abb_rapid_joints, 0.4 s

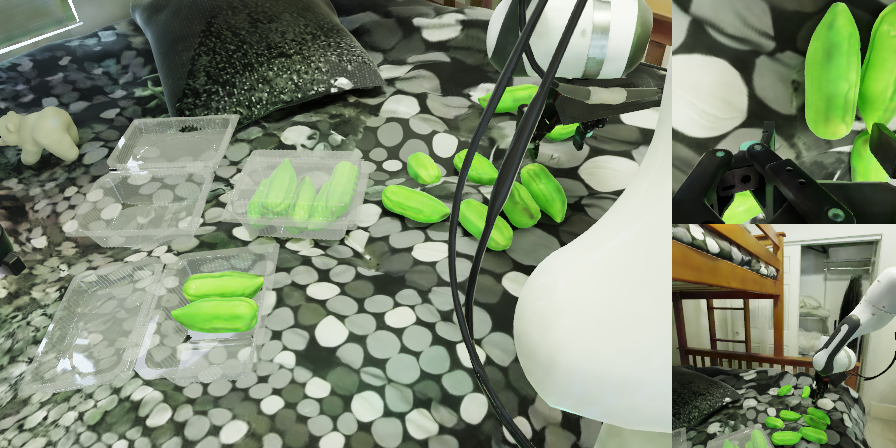R joints -2 28 1 -120 4 158 -22, 614 -5 95, 13 3 -99, -30 95 -1, 71. Camera -250 176 724, 72 16 -67, 13 -99 -10
MoveAbsJ [-2.0,28.3,1.3,-120.4,3.5,157.6,-22.0], vmax, fine, tool0;
g_MoveTo 71.0;

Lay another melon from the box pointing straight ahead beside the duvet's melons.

MoveAbsJ [-2.1,24.9,1.3,-122.6,3.5,154.6,-22.0], vmax, fine, tool0;
g_MoveTo 70.3;
